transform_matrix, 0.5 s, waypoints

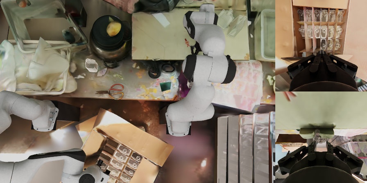R 353 -573 194, -77 -4 -64, 3 -100 2, 41. L -353 47 145, -1 3 -100, -90 43 2, 1. Camera -89 -187 1456, 17 1 -99, 4 -100 0
right matrix: 0.637 0.032 -0.770 0.353 0.004 -0.999 -0.039 -0.573 -0.771 0.022 -0.637 0.194; gripper: 0.041
left matrix: -0.428 -0.904 -0.010 -0.353 -0.904 0.427 0.029 0.047 -0.022 0.022 -1.000 0.145; gripper: 0.001

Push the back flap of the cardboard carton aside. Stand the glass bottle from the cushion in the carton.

right matrix: 0.635 0.038 -0.772 0.323 0.008 -0.999 -0.043 -0.574 -0.773 0.021 -0.634 0.169; gripper: 0.038
left matrix: -0.444 -0.896 0.006 -0.327 -0.896 0.444 0.003 0.078 -0.005 -0.004 -1.000 0.128; gripper: 0.000
